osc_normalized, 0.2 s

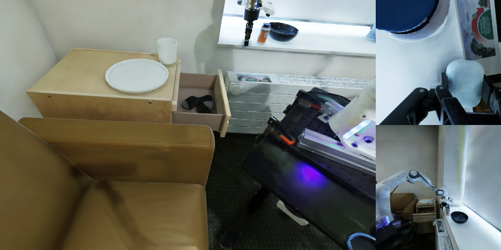R 597 -340 88, -9 -6 -99, -50 86 -1, 45. Camera 103 627 484, 46 -51 -72, -70 -72 6

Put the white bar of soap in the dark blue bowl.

[-0.002, 0.000, 0.230, 0.000, 0.000, 0.000, 0.89]
